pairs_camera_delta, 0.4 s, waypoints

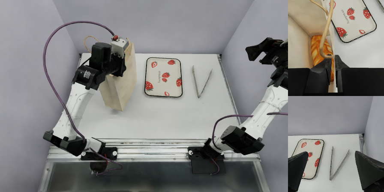R 489 -203 679, -11 -79 60, 98 0 17, 87. L -96 -136 756, 41 -39 83, 88 39 -26, 4. Camera 963, 1 -50 -87

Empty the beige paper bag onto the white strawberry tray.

R: position x=-1 y=+0 z=+0 rotation rx=-0.3 ry=-0.1 rz=+0.3 | L: position x=+34 y=-36 z=-64 rotation rx=-2.9 ry=+15.3 rz=-8.0 grip=-4
